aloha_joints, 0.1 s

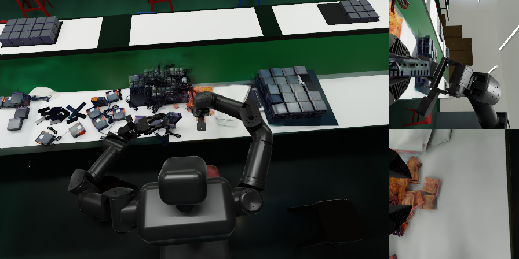R joints 75 -157 -62 -74 23 -27 56, 585 -109 78, 36 -8 -93, 6 100 -6, 38. L joints -36 55 -49 -94 61 -13 -45, 495 92 205, 26 -96 9, -96 -27 -4, 28. Camera -140 -38 1232, 48 -2 -88, -8 -100 -2
[-0.630, 0.952, -0.864, -1.641, 1.056, -0.235, -0.778, 0.29, 1.306, -2.749, -1.083, -1.293, 0.398, -0.479, 0.981, 0.40]

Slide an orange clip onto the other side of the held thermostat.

[-0.646, 0.943, -0.861, -1.614, 1.022, -0.268, -0.811, 0.00, 1.323, -2.755, -1.087, -1.261, 0.365, -0.470, 0.991, 0.41]
